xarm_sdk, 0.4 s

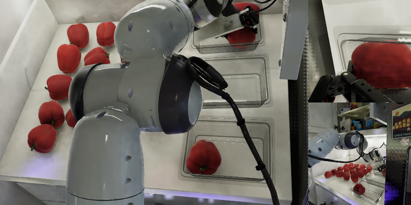R 751 -299 43, 8 -46 -89, 17 88 -44, 79. Camera -34 -200 848, 57 18 -80, 1 -98 -21
arm.set_servo_cartesian([751.4, -298.8, 42.6, -153.6, 8.6, 173.1])
arm.set_gripper_position(770)

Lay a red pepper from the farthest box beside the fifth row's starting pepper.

arm.set_servo_cartesian([750.4, -297.5, 44.3, -152.7, 9.8, 173.4])
arm.set_gripper_position(379)
